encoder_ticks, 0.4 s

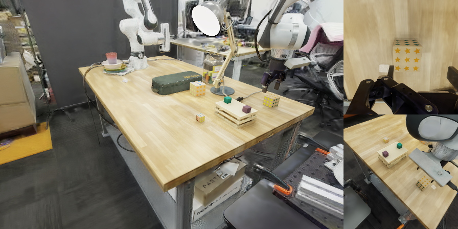R joints -25 32 -13 -118 18 150 -46, 464 -364 86, 3 1 -100, 13 99 2, 87. Camera 16 563 460, 72 -50 -49, -58 -82 -1
1766,2418,1899,702,2255,3753,1528,87

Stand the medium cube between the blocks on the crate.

1759,2463,1889,738,2241,3752,1525,87
